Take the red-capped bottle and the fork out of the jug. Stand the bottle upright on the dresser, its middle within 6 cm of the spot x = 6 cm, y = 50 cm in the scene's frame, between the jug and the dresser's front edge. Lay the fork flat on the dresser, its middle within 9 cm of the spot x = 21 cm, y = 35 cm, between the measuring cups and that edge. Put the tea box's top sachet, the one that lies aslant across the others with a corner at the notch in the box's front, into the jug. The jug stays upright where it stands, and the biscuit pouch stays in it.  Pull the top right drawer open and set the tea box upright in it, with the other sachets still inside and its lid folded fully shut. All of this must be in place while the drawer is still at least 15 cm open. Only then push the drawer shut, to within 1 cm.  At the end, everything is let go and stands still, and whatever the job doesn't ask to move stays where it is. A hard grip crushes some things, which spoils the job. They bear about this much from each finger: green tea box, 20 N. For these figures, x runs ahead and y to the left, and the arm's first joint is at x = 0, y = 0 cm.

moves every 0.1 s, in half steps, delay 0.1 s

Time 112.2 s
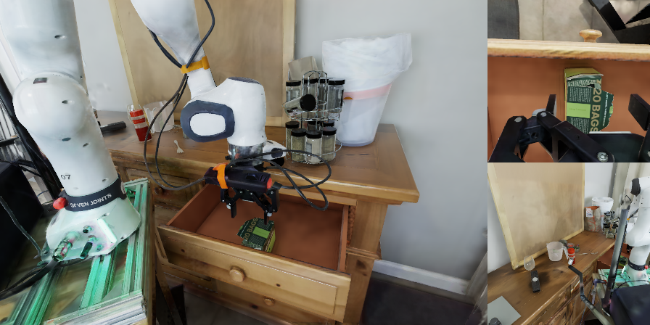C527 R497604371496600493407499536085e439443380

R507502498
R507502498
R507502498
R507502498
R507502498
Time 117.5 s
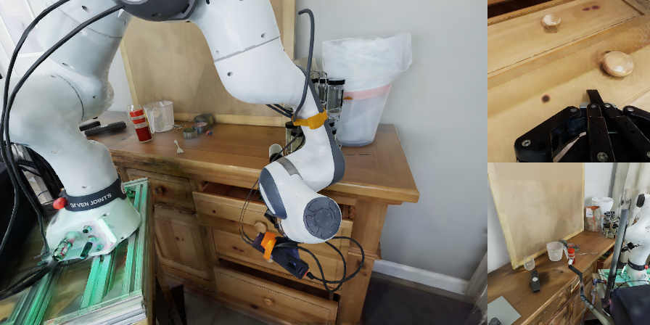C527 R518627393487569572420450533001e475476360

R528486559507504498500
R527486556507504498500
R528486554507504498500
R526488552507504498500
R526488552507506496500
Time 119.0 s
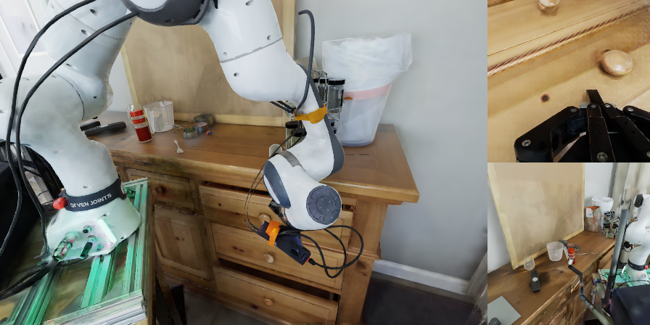C527 R523627404488568573420450533001e476477363

R509492511
R505494506
R505494506
R503478484502500499540
R498460464502500499540
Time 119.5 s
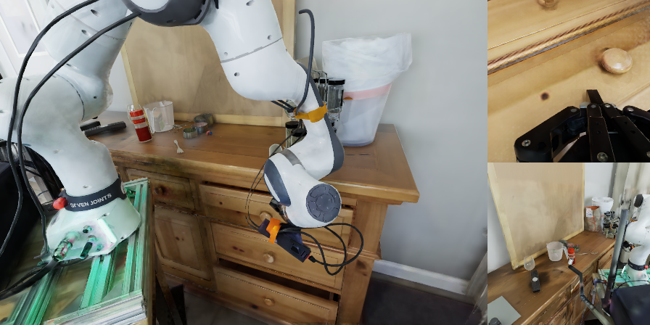C527 R523626405489567573420450533002e476476363

R494444442502500499540
R487430425502500499540
R475426409502500501540
R462426405501498502540
R455444426501496504540
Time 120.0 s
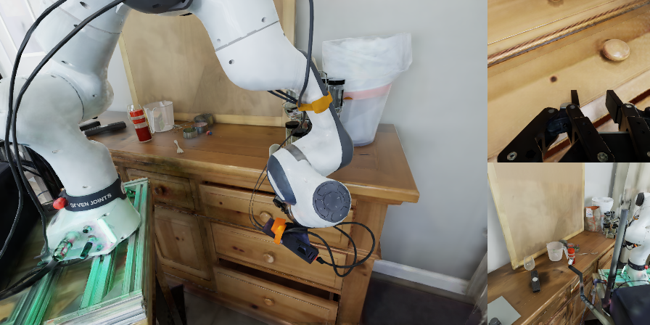C527 R527619398492567574419452534042e473473361

R454460451498496506540
R456476472498496506532
R457486483498494506524
R459490484498494506515
R461490482498494506506
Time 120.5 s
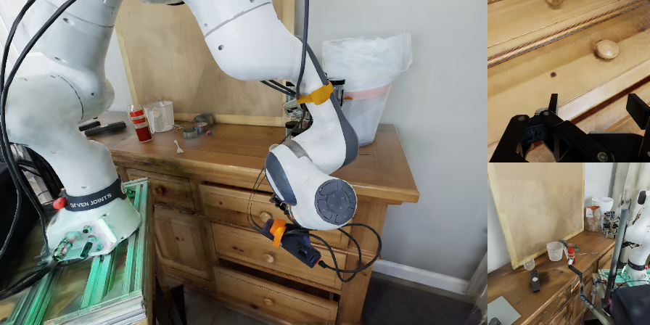C527 R526614392492566574419452534085e470469359

R470488483
R481488486
R490490491
R497496497
hold
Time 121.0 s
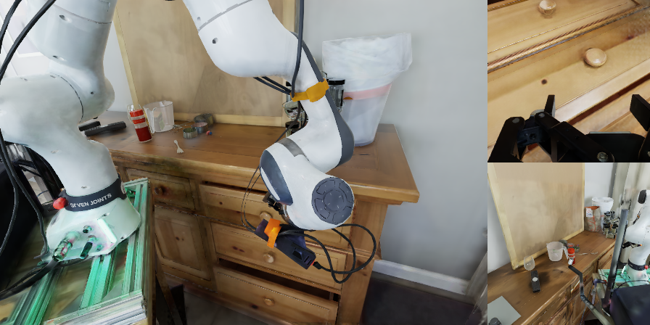C527 R522613390489567574420450533088e469467359

hold
R502504501
R504504501
R504504501
R504504501
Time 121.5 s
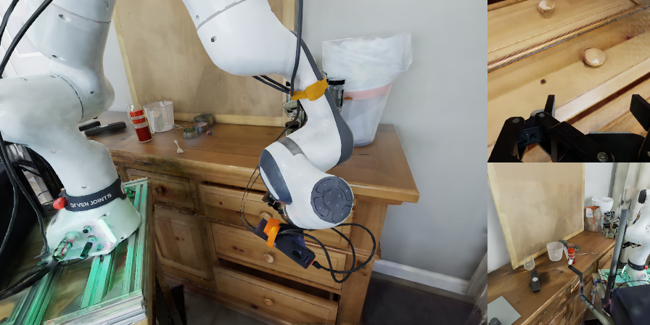C527 R521612390489567574420450533088e468466359

R504504501
R504504501
R504504501
R504504501
R504504501
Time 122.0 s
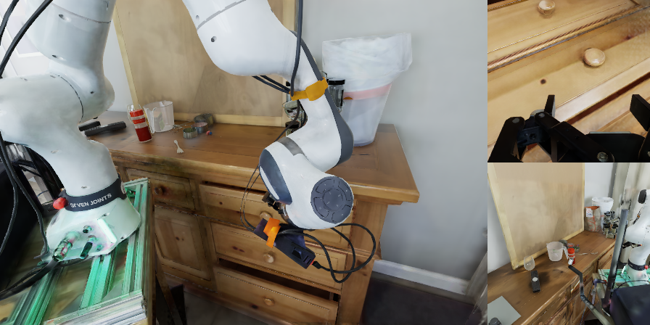C527 R521612390489567574420450533088e468466359

R504504501
R504504501
R504502499
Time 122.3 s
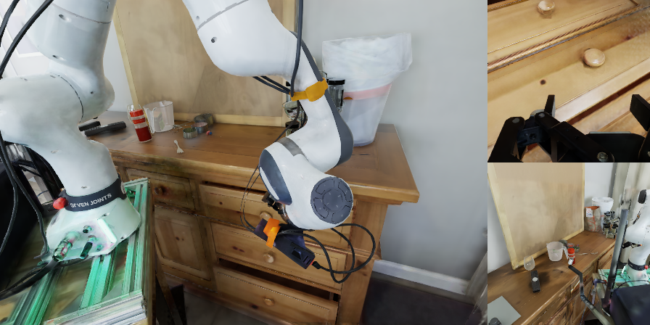C527 R521613390489567574420450533088e469467359

done
